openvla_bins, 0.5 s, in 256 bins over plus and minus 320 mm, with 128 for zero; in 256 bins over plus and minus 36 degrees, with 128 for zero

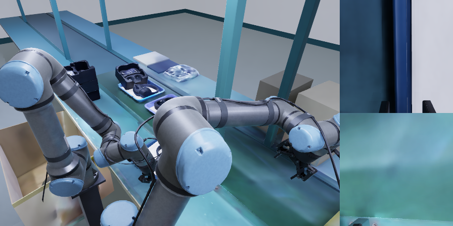R 437 208 907, -19 58 79, 47 76 -45, 87. L -60 294 1091, 27 62 74, 65 -68 33, 34. Camera 905, 0 -83 -56

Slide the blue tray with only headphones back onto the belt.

128 128 128 128 128 128 255 129 129 130 128 128 128 101
